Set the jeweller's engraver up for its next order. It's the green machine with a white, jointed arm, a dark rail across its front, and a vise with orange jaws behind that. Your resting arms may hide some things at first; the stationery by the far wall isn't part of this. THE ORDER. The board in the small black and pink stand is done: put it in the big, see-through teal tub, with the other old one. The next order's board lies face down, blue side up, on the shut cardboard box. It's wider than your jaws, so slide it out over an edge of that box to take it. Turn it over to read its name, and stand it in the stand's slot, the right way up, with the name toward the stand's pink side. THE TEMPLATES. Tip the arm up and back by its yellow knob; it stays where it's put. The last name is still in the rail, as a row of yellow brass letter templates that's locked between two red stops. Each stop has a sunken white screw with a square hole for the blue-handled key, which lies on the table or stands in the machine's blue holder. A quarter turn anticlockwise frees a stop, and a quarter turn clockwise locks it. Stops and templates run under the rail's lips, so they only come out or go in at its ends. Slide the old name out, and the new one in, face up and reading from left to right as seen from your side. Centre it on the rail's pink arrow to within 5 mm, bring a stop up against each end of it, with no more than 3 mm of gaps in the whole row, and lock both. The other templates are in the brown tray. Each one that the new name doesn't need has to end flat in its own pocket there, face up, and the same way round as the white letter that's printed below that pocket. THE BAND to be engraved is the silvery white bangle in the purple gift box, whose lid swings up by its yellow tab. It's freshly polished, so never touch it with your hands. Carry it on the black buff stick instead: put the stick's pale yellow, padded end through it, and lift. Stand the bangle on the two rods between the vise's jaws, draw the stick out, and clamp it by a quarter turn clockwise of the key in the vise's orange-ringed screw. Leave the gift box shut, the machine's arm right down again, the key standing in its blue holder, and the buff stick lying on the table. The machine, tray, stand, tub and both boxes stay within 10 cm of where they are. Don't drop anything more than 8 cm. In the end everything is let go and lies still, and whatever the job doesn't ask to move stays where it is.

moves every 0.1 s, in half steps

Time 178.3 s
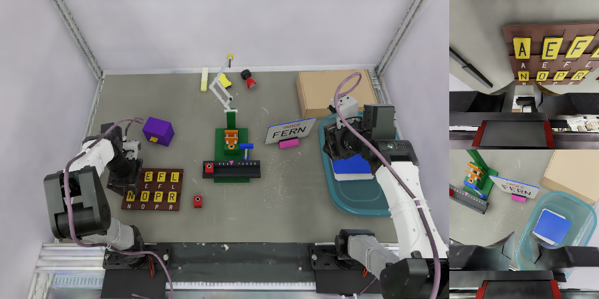C561 R573691359469570564590500543039 L418733340500600500600500495043

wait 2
L499502498
L498506500
L498514500
L498524500
L499528498
L500534494
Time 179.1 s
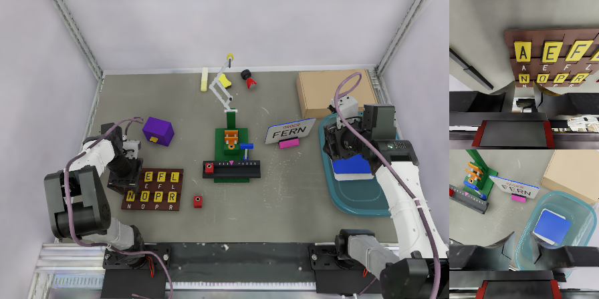C561 R573691359469570564590500543039 L418734341500600502600500495043

L501530490
L500524492
L500518492
L500514492
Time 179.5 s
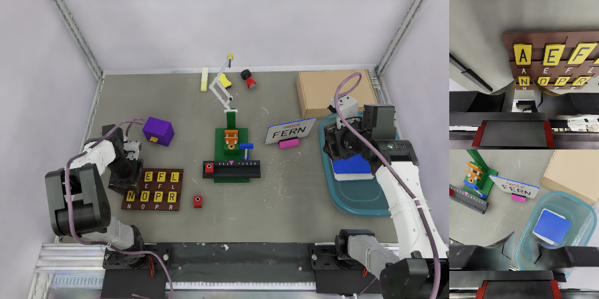C561 R573691359469570564590500543039 L418735342500600502600500495043

L501514490494500499500
L501514488494500499500
L501512488494500499500
L500508492
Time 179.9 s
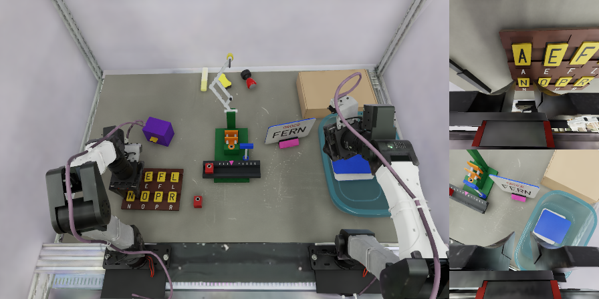C561 R573691358469570564590500543039 L418737340501600500600500495043

hold
hold
hold
hold
L500500500500500500472
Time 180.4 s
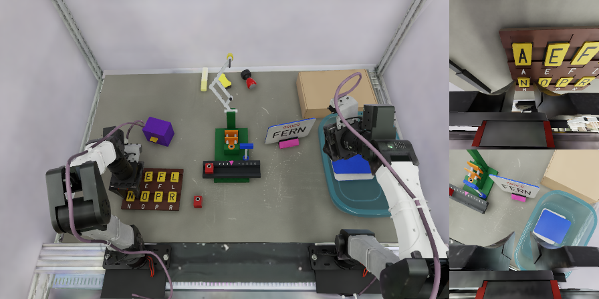C561 R573691358469570564590500543039 L418737340501600500600499496039

L500500500500500500472
L500500500500500500479
L500500500500500500490
L500500500500500500490
L500500500500500500490
L500496500
L500492500
L500476498
L500460498
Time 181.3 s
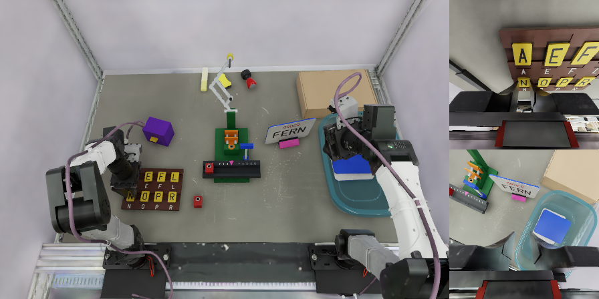C561 R573691358469570564590500543039 L418737340501600500600499496026

L512446503
L524434510
L557432529
L587436540
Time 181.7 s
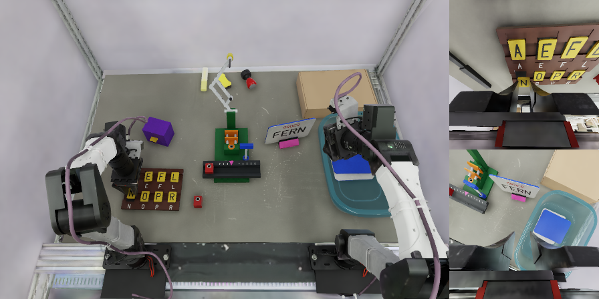C561 R573691358469570564590500543039 L422732342501600498600499493026

L629448551504494499490
L652460559502488499490
L666476562500482498490
L668486563498478500490
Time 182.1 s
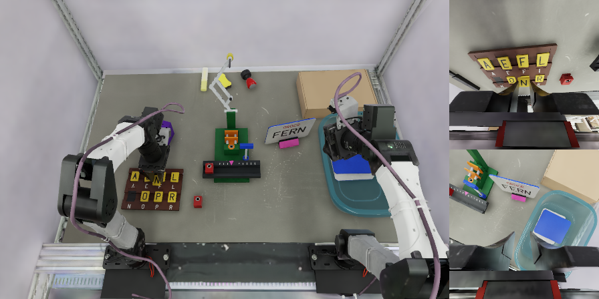C561 R573691358469570564590500543039 L445727351501600500599499489025

L647494556500478500490
L629500551500478500490
L598502535502480499490
L578500526502482499490
